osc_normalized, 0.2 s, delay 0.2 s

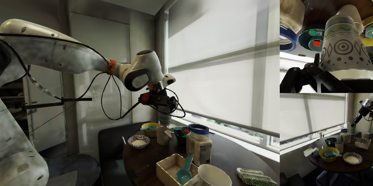R 599 11 259, 52 28 -81, -46 89 1, 82. Camera 213 -458 400, 44 90 -6, 90 -44 -2

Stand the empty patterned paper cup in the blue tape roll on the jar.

[0.036, -0.041, 0.001, 0.003, 0.007, -0.001, -0.87]
